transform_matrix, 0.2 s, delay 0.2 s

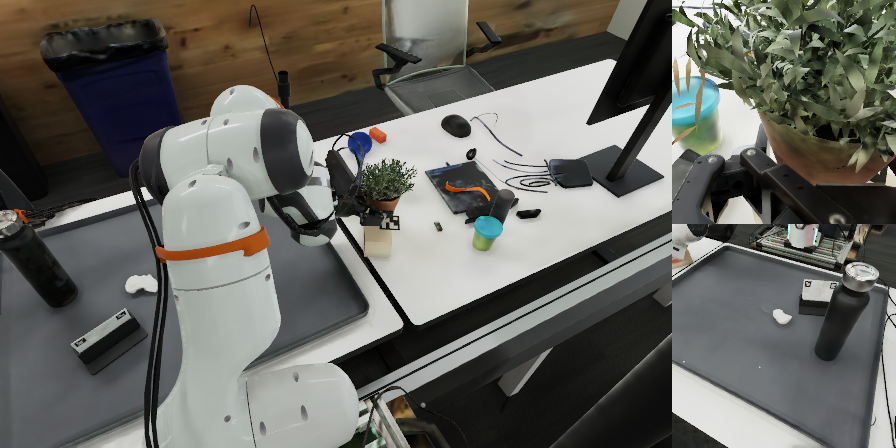R 475 -481 97, -7 -93 -36, -100 8 -2, 79. Camera -203 -9 892, 61 -30 -73, -44 -90 0
matrix: -0.043 -0.997 -0.065 0.475 -0.360 0.076 -0.930 -0.481 0.932 -0.017 -0.362 0.097; gripper: 0.079

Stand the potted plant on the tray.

matrix: -0.026 -0.996 -0.086 0.465 -0.359 0.089 -0.929 -0.475 0.933 0.006 -0.360 0.110; gripper: 0.038
